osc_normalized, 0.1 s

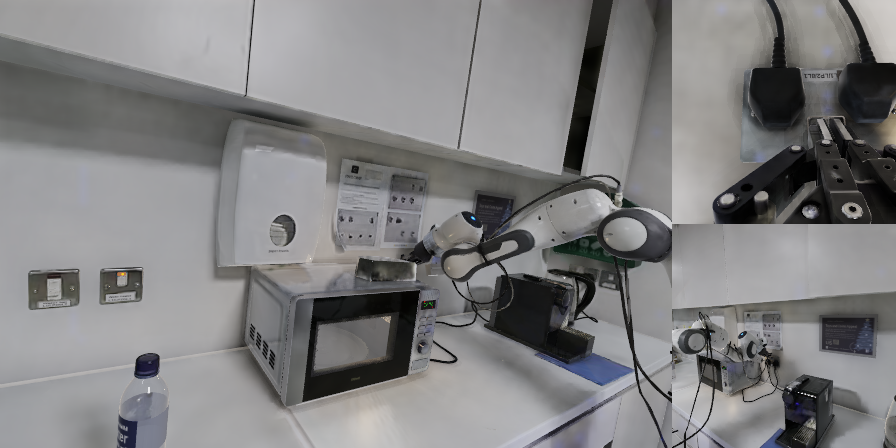R 813 116 233, 77 2 -63, -3 100 0, 7. Camera -103 966 483, 85 -51 -10, -50 -86 12

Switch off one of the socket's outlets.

[0.000, 0.000, 0.000, 0.000, 0.000, 0.000, 0.84]
